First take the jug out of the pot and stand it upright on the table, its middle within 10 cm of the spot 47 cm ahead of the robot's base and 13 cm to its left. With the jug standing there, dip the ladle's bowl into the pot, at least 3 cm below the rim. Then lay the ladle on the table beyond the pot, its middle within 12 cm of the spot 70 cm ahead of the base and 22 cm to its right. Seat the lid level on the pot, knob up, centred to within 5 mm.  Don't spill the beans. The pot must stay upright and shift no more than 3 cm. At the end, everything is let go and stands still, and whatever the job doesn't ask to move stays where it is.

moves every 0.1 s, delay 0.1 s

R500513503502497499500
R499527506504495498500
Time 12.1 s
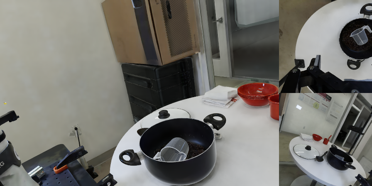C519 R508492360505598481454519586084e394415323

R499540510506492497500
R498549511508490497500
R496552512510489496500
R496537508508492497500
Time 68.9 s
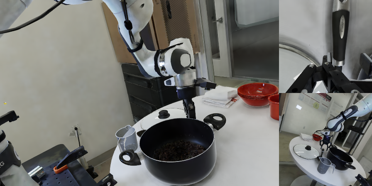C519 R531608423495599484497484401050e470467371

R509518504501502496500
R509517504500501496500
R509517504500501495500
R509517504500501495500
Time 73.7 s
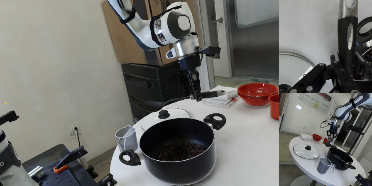C519 R540577415505598482483484403026e462447363

R487485448499516497490
R490492465500512498490
R493493467500512497490
R496493466500512496490
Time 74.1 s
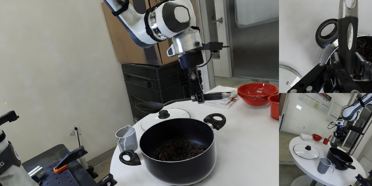C519 R538572399506597478469481407026e457439358

R499492461500513495490
R500492468500510496490
R501492466499511495490
R501491465499511494490
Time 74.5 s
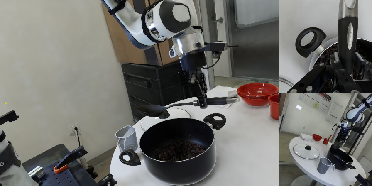C519 R537571386506597476455482412026e453434354

R502491460498513494490
R502492468499510495490
R502493467499510494490
R503494465498511493490
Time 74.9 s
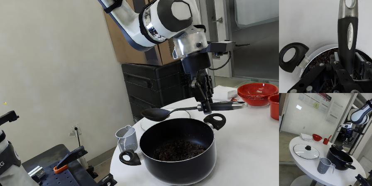C519 R537570375508596474445482418026e451432352

R503495460497512492490
R503496470498509494490
R502508479496507492490
R501517488495506491490
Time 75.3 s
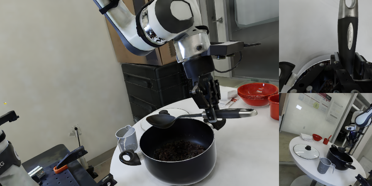C519 R537570361510595470434484426026e449430349

R501524492494505490490
R503522497495503493490
R507522501496502494490
R510519504496501495490
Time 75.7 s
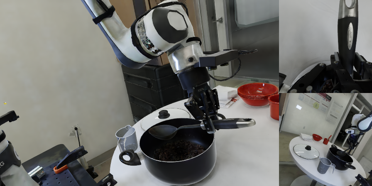C519 R534575358516592465430485430026e449430351

R512518505496500495490
R512516505496499495490
R513514505497499496490
R513513504497499496490
